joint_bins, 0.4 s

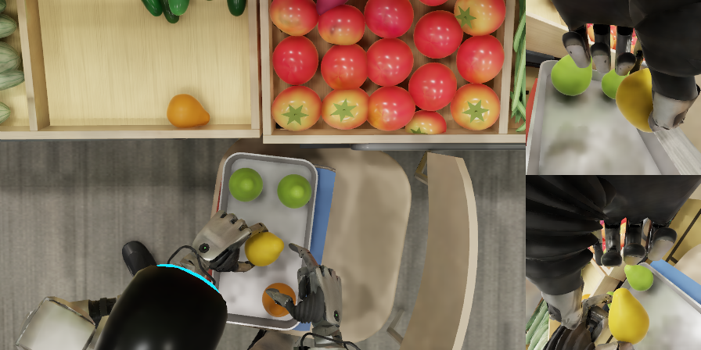R joints 15 -30 2 -29 -12 -8 13, 124 -90 371, -8 89 -44, -97 3 24, 63, tips -14 -71 143, -14 -152 137, 5 -90 99, 16 -92 90, 31 -98 80. L joints -11 20 -50 -13 51 32 17, 127 -27 288, -2 -61 -80, 100 1 -3, 51, tips -20 75 139, -19 141 134, -3 95 93, 11 99 86, 25 101 78. Camera 359 -71 1457, -10 7 -99, 39 -92 -10

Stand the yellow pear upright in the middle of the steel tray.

138 140 133 124 118 130 115 233 128 128 128 128 128 128 128 128 128 128 128 128 128 128 128 130 132 125 144 139 112 167 156 128 128 128 128 128 128 128 128 128 128 128 128 128 128 128
